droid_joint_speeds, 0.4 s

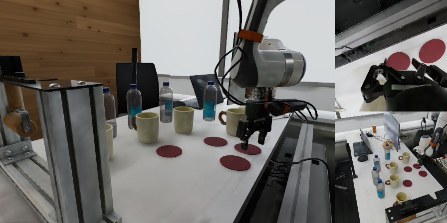R joints -31 17 -5 -154 17 173 -30, 310 -252 16, 1 0 -100, 38 92 0, 88. Camera 169 416 303, 59 -77 -25, -79 -61 0

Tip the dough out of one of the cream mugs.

[0.21, -0.41, -0.06, 0.33, -0.38, -0.76, 0.57, 0.00]
